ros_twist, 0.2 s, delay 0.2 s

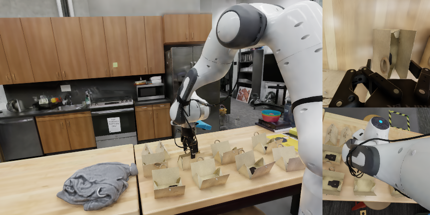R 538 113 62, -1 1 -100, -100 -5 1, 85. Camera -216 438 539, 94 -24 -25, -26 -96 -7

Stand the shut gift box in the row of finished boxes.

twist: {linear: {x: -0.001, y: -0.001, z: -0.003}, angular: {x: 0.00, y: 0.00, z: 0.00}}
gripper: {position: 0.023}
